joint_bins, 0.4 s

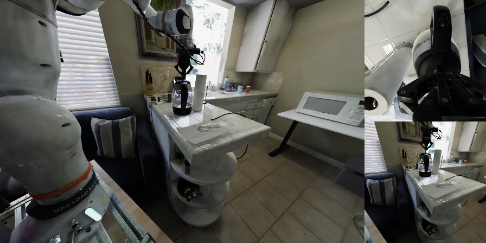R joints 7 14 -4 -83 5 103 -39, 660 62 254, 9 8 -99, -67 74 0, 0. Camera 26 -373 288, 75 51 -42, 57 -82 3

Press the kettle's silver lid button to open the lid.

127 127 128 175 129 100 129 0
